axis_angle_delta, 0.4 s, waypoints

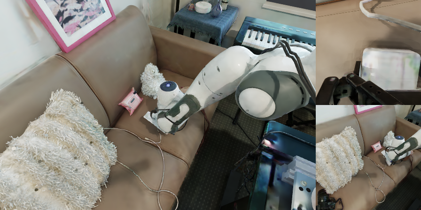R 608 -176 -1, 2 1 -100, 98 -21 2, 88. Camera 405 269 862, 29 -52 -80, -88 -48 0

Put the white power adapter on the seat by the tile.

position: -3.5 -1.5 17.1; rotation: -0.15 -0.06 0.99 23.5; gripper: 8.8
